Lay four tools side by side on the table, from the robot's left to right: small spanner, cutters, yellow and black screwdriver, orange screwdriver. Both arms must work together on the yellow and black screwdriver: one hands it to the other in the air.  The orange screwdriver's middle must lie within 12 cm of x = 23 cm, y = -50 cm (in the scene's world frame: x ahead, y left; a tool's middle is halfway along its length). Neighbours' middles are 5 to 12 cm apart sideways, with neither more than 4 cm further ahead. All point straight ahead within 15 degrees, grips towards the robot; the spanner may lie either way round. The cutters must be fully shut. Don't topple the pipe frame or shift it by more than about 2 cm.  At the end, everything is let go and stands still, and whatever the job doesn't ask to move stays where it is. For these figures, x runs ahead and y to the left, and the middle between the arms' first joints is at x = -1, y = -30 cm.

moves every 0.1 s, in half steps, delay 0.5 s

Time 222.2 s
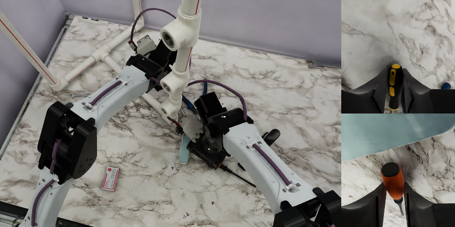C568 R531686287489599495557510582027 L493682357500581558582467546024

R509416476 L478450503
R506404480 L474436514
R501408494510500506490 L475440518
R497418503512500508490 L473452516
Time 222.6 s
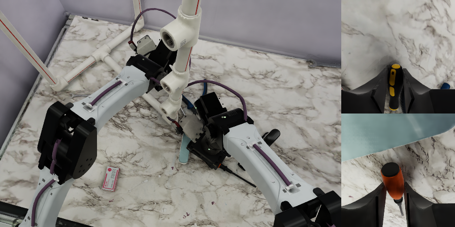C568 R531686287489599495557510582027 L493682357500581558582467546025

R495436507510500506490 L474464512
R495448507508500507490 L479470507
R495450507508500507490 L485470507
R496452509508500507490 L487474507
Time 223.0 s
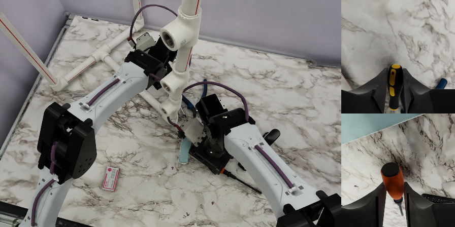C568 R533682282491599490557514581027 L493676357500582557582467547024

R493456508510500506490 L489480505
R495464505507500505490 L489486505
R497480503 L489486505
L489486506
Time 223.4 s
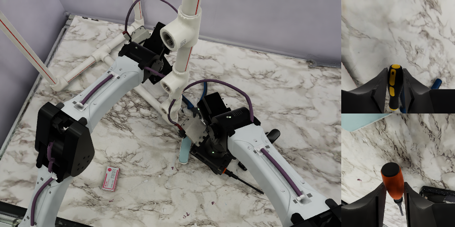C568 R533680282490599490557513581027 L490673358500583556582468547024

R500508500 L489486506
R502512498 L491486506
R502512498 L495488505
R500512500 L498494500
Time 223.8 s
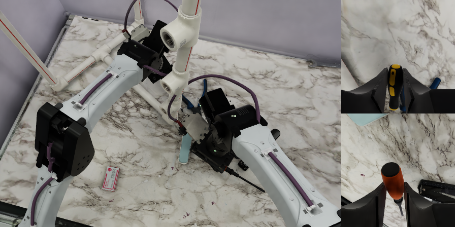C568 R532673283488599495556511582027 L490673358500583556582468547024

R500512500 L502496500
R500512498
R502512500
R502510500
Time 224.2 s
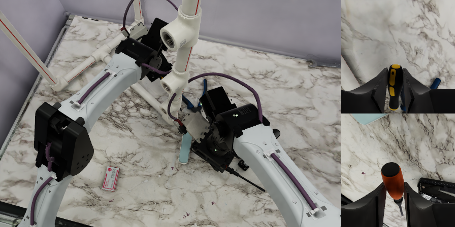C568 R532673283487599495556511582027 L489671359500583556583469546024

R502510500
R500510500
R500508500
R500504500
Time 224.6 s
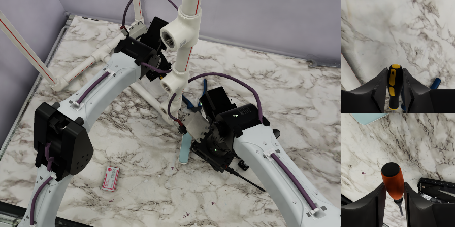C568 R532673283487599495556511582027 L489671359500583556583469546024

hold
hold
hold
R499500488500490500490 L488496513503500495490
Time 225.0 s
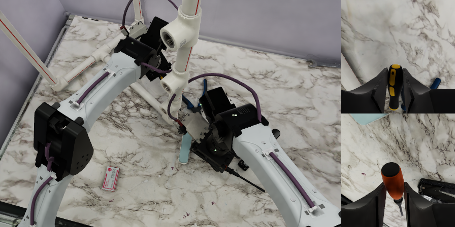C568 R532674283488599494556512582027 L489671359500583556583469546024

R500498473500480500490 L477492524505500493490
R502496454500466500490 L461486537508502488490
R501488440502454502490 L445482549509504484490
R497472439507446505490 L434474527512512481490
R494462444511442506490 L435454502515520476490
R494464452511442506490 L453436463518528478490
R496472454507444505490 L477408450525532474490
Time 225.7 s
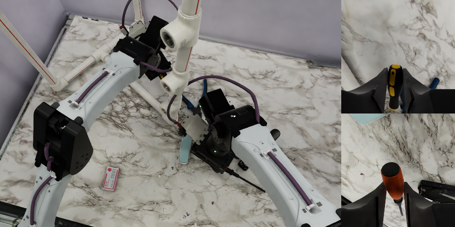C568 R533676281489599491554513583027 L488671361502582557583467546024

R501480465505456503490 L500404461528530478490
R502482465505458503490 L506418452526532478490
R504480460505456503490 L504438442522532479490
R504480462505460503490 L499460441515528484490
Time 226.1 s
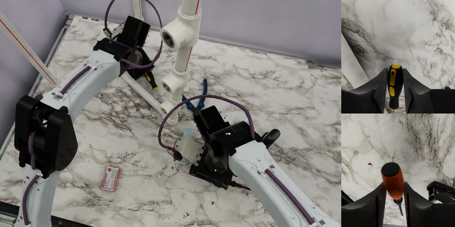C568 R532675271491599488529514595027 L473676360508585552581464546024

R502478463507458503490 L498460433515528482490
R502480465507456503490 L502450436518528482490
R505484466504462501490 L505456438517526482490
R505484466504458501490 L511456430514528481490
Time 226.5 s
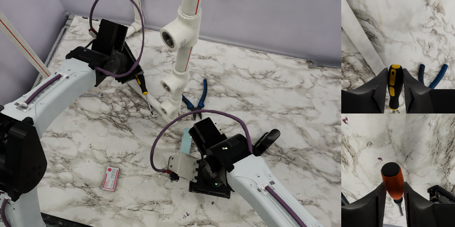C568 R532675266493599486511515598027 L472667353521579557582454534024

R505484466504456501490 L519456428516530480490
R507484468504460499490 L516468433513526483490
R507484466504458499490 L521470426510528481490
R509486465504456499490 L530468424512530479490
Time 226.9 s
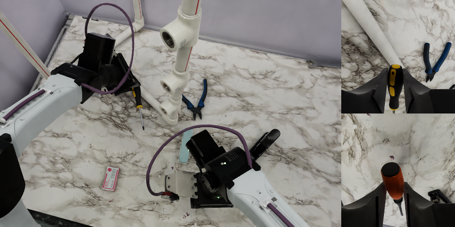C568 R531674261494599485492515599027 L470666341532577555583449524024

R512488469504462499490 L530474430510528481490
R512488469504460499490 L532476421510528479490
R510486469504456499490 L541474417510530479490
R510488471504460499490 L538478422508528482490
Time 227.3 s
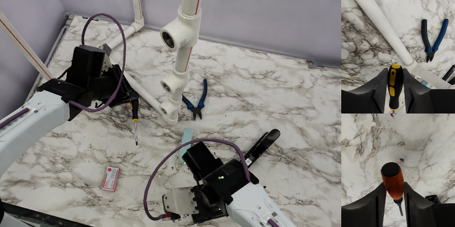C568 R530674257496599485471514595027 L471662330543573552581443513024

R510490469502458500490 L541476417508528480490
R510490469502456498490 L543476417508528480490
R512492473502462498490 L539482424506526482490
R512492471502458498490 L543482417506526480490
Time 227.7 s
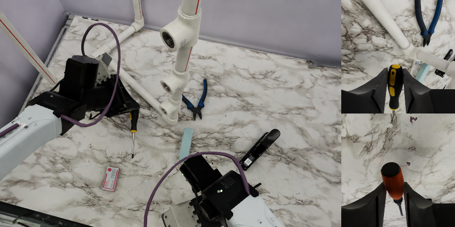C568 R530674253498599484456513589027 L472661321552570549578438506024

R514492468502456498490 L545480416506526480490
R514492472502462498490 L539486424504524481490
R512492471502458498490 L544482419502524481490
R514492472501456496490 L546482420502524479490
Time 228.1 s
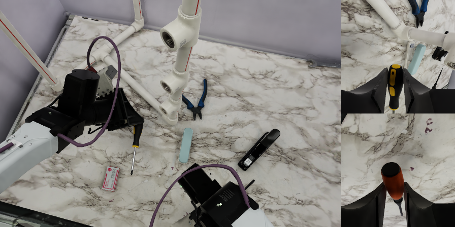C568 R529674249500599485438512578027 L477660308562566542574433497024

R515494474501460496490 L541486425500520482490
R514496472501458496490 L546486418498522480490
R516498472501456496490 L548484418498520480490
R515498474501462496490 L541486427498518480490
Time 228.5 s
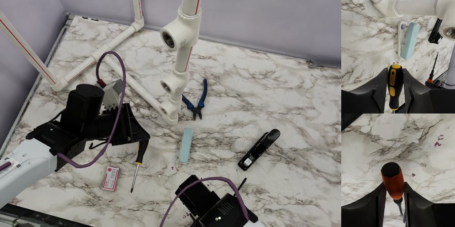C568 R529675246502599485425511565027 L483659298570562535570429488024

R513506477501462496490 L541486425498518480490
R512512481502466498490 L537484435498516482490
R515518482502466498490 L535486437496514482490
R512512487502474498490 L528486449497512484490
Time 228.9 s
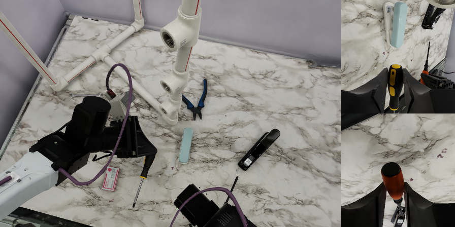C568 R529675243505599486414511550027 L488658288576559528565426482024

R507514496504482499490 L522486460497510486490
R504516499504490499490 L515488466499508488490
R508522498504492499490 L515490466499508488490
R507520496502494498490 L513492466499508488490
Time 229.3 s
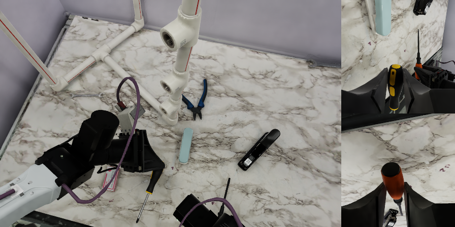C568 R529677240508599486408512537027 L493658279580556522560423479024

R508518498502496498490 L509492474498506490490
R508518498 L504492481500504492490
R509520496501496496490 L502490483500504492490
R511522494499496494490 L503490485500504492490
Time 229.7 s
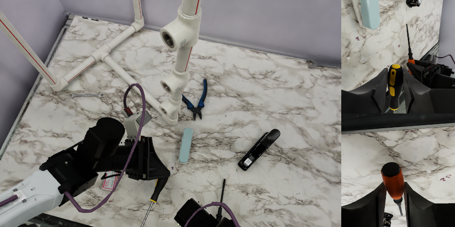C568 R529680239508599487405512530027 L497657275582554518557421478024

R511520494499496494490 L503492485500504492490
R511514495499498494490 L503492485500504492490
R511510495499498494490 L501492485500504492490
R511506494499498494534 L502494489499502494490
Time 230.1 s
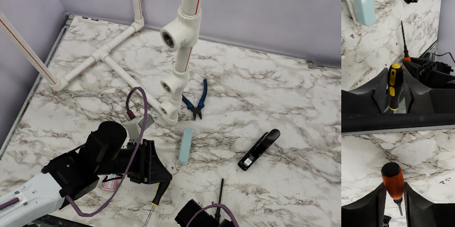C568 R529683239507599488405510529027 L498657273583553517556420477024

R513504493499498494534 L501496496
R513504493498498492532
R515504493498498492500
R512504491499498494500 L498504500
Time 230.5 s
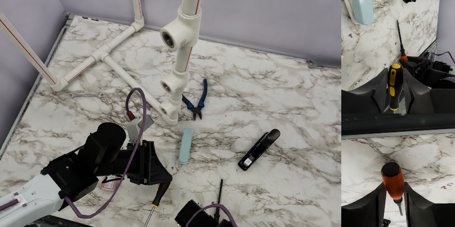C568 R528685239507599488405510529027 L498657272584552516554419477024

R512504491497498495500 L498504500
R509502494 L498504500
R505498497 L498504500
R503498497 L498504500
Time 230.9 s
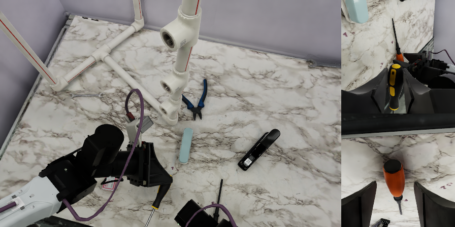C568 R528685240507599489405510529060 L498656271585549516552418477024

L498504500
L498504500
L498504500
L498504500
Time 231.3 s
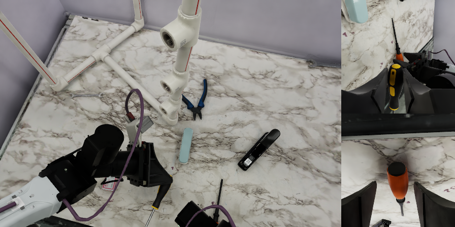C568 R530686239509599489405512528060 L498656271586549515552418477024

L498504500
L498504500
hold
L498504500
hold
R495500503
R495500503
R495500503
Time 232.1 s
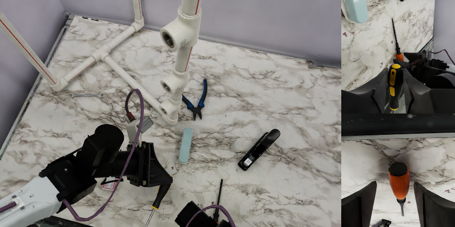C568 R530686239510599488405513527060 L498656271586549515552418477024

R495500503
R495500503
R495500503
R495500503
R495500503
R495500503
R495500503
R495500503
R495500503
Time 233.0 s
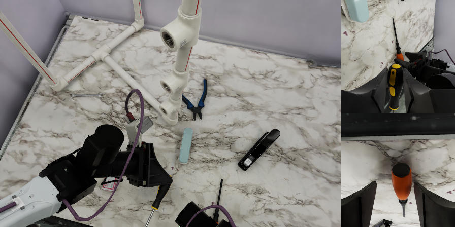C568 R530686238510599487405513527060 L498656271585550515552418477024

R497500503
R497500503
R495474503
R495448503
R482424502506502509500
R476408495509504512500
R481414488509504514500
R470418486513506520500
R463426490513510524500
R461436492513510524500
R451432502517512529500
R445430510521514532500
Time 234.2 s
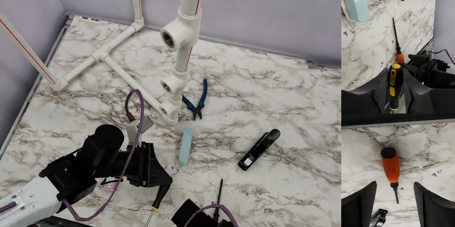C568 R525677241504600491404506528060 L498656271585550515552418477024

R452438513519514531500
R442434525524514536500
R438430536527518539500
R446438534526514535500
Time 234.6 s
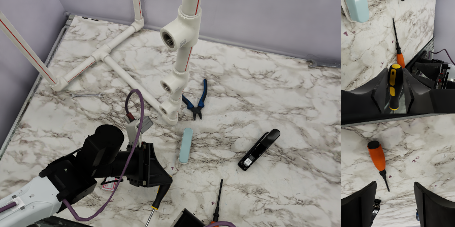C568 R518666240492600499405493530060 L498656271585550515552418477024

R440432544531516538500
R438426554534518542500
R448434550530516536500
R440446560531516538500
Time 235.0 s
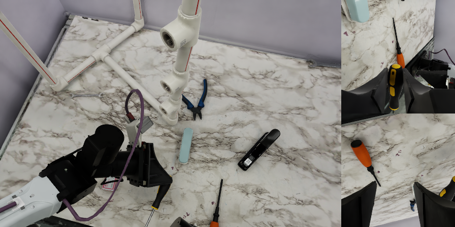C568 R512660241481598505408481534060 L498656271585550515552418477024

R431460568531516538500
R433488566527514531500
R441514556519510522500
R460530542513508512500
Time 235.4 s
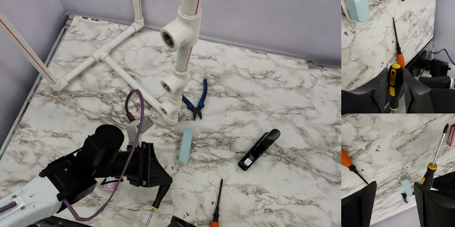C568 R505655245469594515413465536060 L498656271585550515552418477024

R472530531510506508500
R475522528510506508500
R479518525510506508500
R482520522508506507500
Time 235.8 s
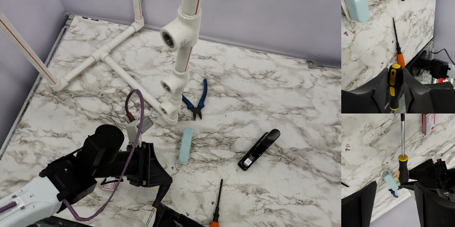C568 R496651252457586526421450536060 L498656271585550515552418477024

R490516519507506505500
R492512518507506505500
R493512516507506505500
R493516516507504505500
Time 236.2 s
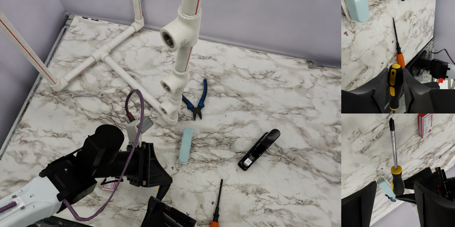C568 R491656255455585527422448536060 L498656271585550515552418477024

R493518516507504503500
R495516513507504503500
R497508513507504503500
R500502510507504503500
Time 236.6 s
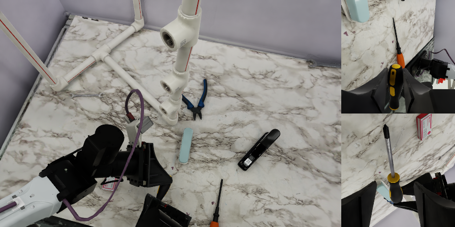C568 R489658256455585528423447535060 L498656271585550515552418477024

R502500510507504503500
R502502510507504503500
R502502510507504503500
R502500508505504503500
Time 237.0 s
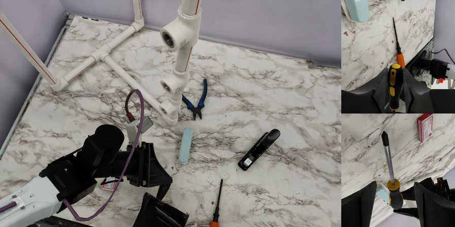C568 R488661257455585528423447536060 L498656271585550515552418477024

R501498506
R501494504
R500496502
hold
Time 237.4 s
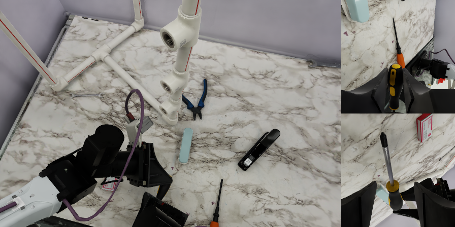C568 R488661257455584529423446535060 L498656271585550515552418477024

R502496500
R502496500
R502496500
hold
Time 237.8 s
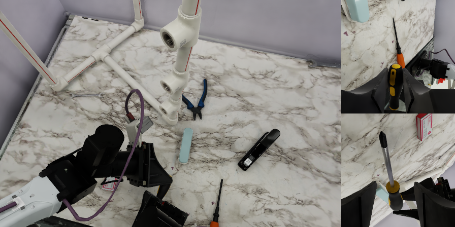C568 R488662258454583531424445535060 L498656271585550515552418477024

hold
hold
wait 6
R504504499500500498474
R505506497500500498474
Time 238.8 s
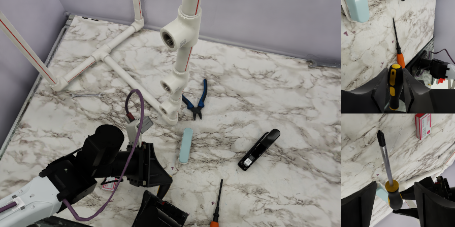C568 R488661258454583531424445535060 L498656271585550515552418477024

R505506497500500498460
R503504497500500498472
R502502498500500500479
R502502498500500498491
R502502498500502500491
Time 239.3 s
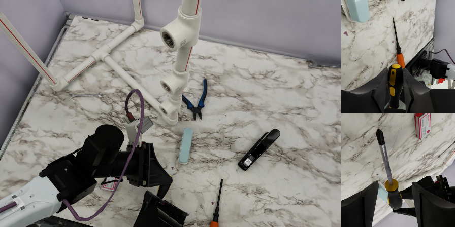C568 R488661258454583531425445535035 L498656271585550515552418477024

R503502497500502500491
L500500500500502500523
L500500500500500500523
L502500500500502500522
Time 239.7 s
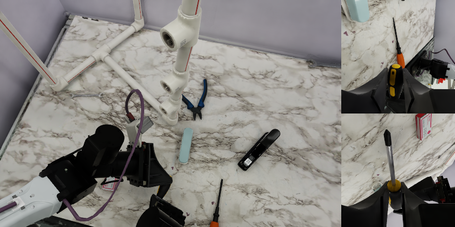C568 R488661258454583531424445535018 L498656271585550515552418477024

R496498501 L502500498
R492494502
R492494502
R493494504
R493494504 L475484497
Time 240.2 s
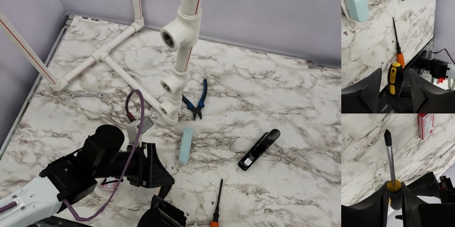C568 R489662258455584531424445536018 L498656271585550515552418477045

R493494504 L450470495502502502500
R502498502497502495490 L426470508504512507490
R513502501494506489490 L416470518507524513490
R516504500493508487490 L429484520503530516492
R530512497485516479490 L438500524503542522500
R544522494479524470490 L440518523502550526500
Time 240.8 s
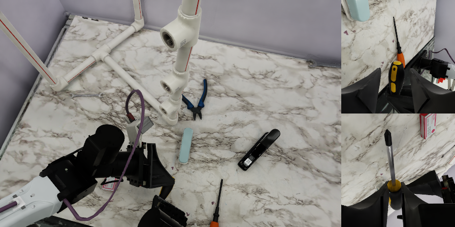C568 R490662258455584531425446537018 L496656271585551515553418479046

R540524495479522472490 L455518512501544522500
R547532492475524469490 L449518517503544522500
R559538489472528465490 L444516514505548521500
R551532491475524471490 L456506514504540518500
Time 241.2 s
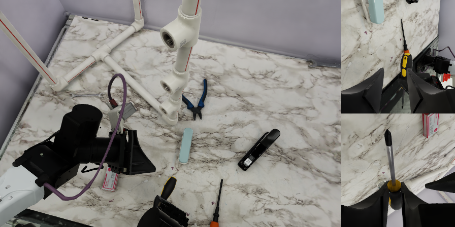C568 R491662257459586531424449539018 L485652279582555513557422472037

R556534492473528469490 L448510526504540520500
R561536489470528468490 L441514521505544521500
R551530491473524471490 L451508519504538520500
R557536490469526470490 L442516527507538523500
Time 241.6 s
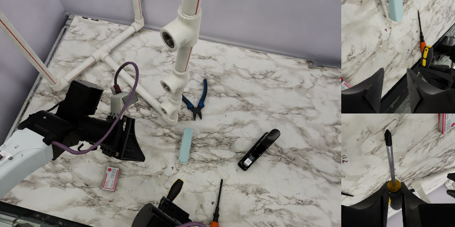C568 R496664256471592526423462551018 L479656286575566499560431460037

R560538483467528470490 L434518525506540527500
R552532485470524474490 L445510522505534523500
R545530482471522478490 L437514532506536527500
R538524479473518481490 L431516530506538529500
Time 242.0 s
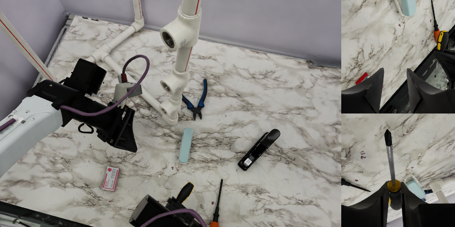C568 R502668256485597519426477563018 L473658294569572490557437447037

R531518483476514485490 L441510521504532526500
R523514485481536488490 L435514529506534527500
R517510486484560491490 L428514528506536529500
R513508487486558493490 L438508526506532525500
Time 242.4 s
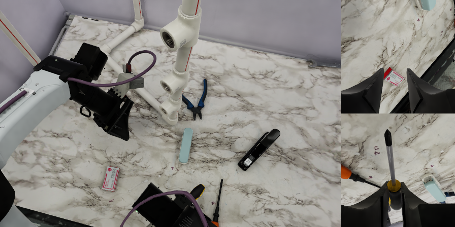C568 R509672256497599510431491572018 L467661301560578484554446435037

R513508487487584495490 L434512533508534527500
R515508486487606497490 L429512532506536529500
R513508485487598495490 L439508528506532525500
R511508485489610496490 L434510533508534527500
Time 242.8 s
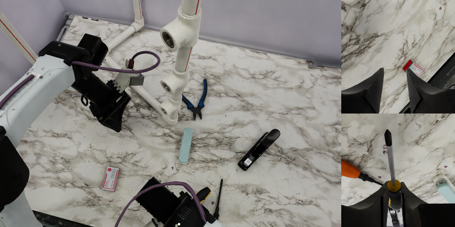C568 R511674256501600505438496578018 L461663308550585482550455426037

R511508483487620497490 L428512534508534529500
R511508483487606495490 L437506528508530525500
R511508485487614497490 L432510537509532525500
R509506484487620495490 L429512538512534526500
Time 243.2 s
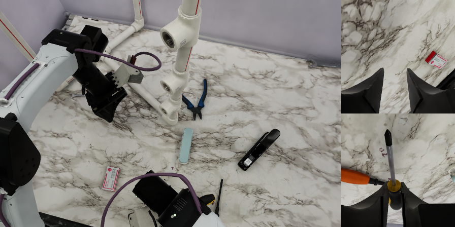C568 R512674256500600504477496597018 L453667318537591483541468415037

R508506482489606494490 L436508536509530525500
R507506484489614496490 L434512543513532524500
R507506484489620496490 L432512552518534525500
R507506486489606496490 L438510546515530521500
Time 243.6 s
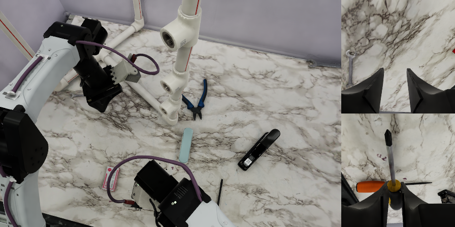C568 R513674255500600503525497597018 L446669325526596486532478408037

R508506488489620496490 L442508545514528519500
R505506487487632497490 L448508542514524517500
R507506484487636499490 L463502529509518514500
R509506484487630499490 L473500516505512511500
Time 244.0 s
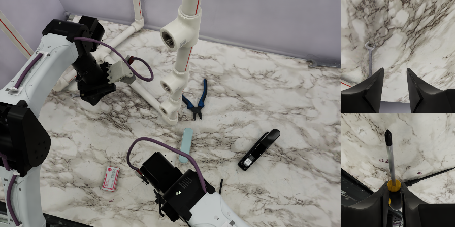C568 R513674253500600502570499571018 L438672332516598491520488403037

R510524479489592496490 L482498502500508508500
R504532483491558498490 L487498497497506507500
R503536487496530499490 L489498494497504505500
R504536491496516499490 L488498492497502505500
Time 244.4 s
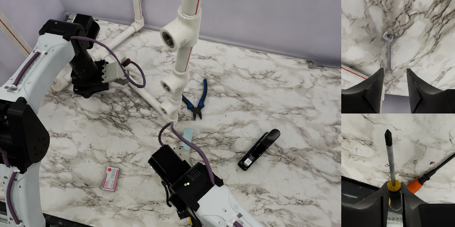C568 R512674254499600501597501522018 L432674339509600498510497400037

R505534493496510499490 L490498492
R505532493495506497490 L492498493
R508528490493504497490 L494498493
R510530488491504496490 L496498493
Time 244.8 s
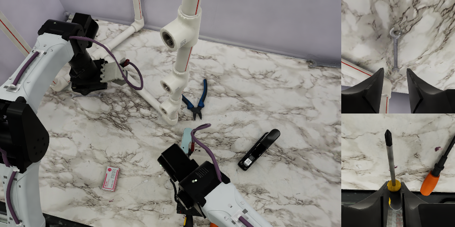C568 R513678251500600499599500487018 L431674340507600500507499400037

R511534485490504494490 L499498494
R513532485490502494490 L499498494
R513534485489502494490
R515536482488502492490
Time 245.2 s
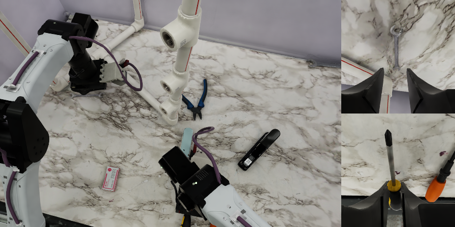C568 R512681252498600501599502484018 L430674340506600500506500400037

R515532482488502492490
R515530482488502492490
R515524482488502492540
R515522482488502492540
